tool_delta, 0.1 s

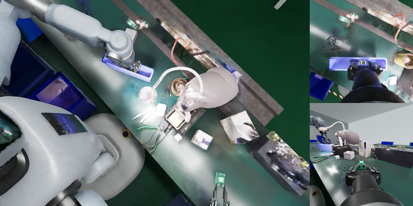R 292 969 -197, 16 28 95, 99 0 -16, 32. L -106 946 353, 6 100 7, 93 -3 -36, 42. Camera 1010, 0 98 19, 100 0 0

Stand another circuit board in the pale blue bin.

R510501498500500500483 L500499500500500500472
